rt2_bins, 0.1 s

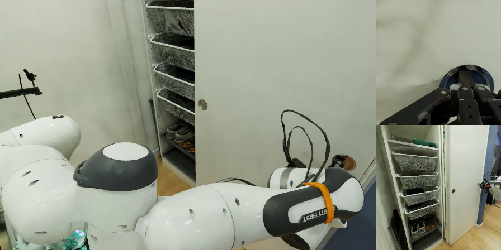R 690 -553 47, 100 -4 1, -1 -2 100, 0. Camera 29 -536 511, 58 59 -56, 70 -71 -2

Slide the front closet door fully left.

0 128 128 128 128 128 128 255
